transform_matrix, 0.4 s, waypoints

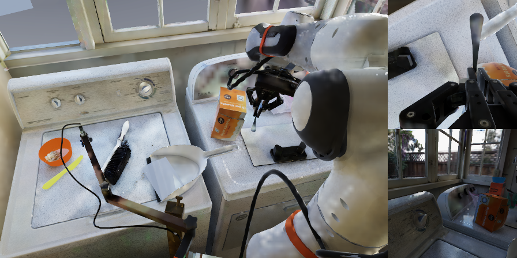R 497 98 218, -16 16 -97, 8 99 15, 6. Camera -222 207 869, 67 11 -73, 17 -98 2
matrix: -0.985 0.079 -0.155 0.497 0.053 0.985 0.163 0.098 0.166 0.152 -0.974 0.218; gripper: 0.006

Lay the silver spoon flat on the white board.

matrix: -0.924 -0.327 -0.200 0.529 -0.350 0.932 0.095 0.058 0.155 0.157 -0.975 0.081; gripper: 0.000
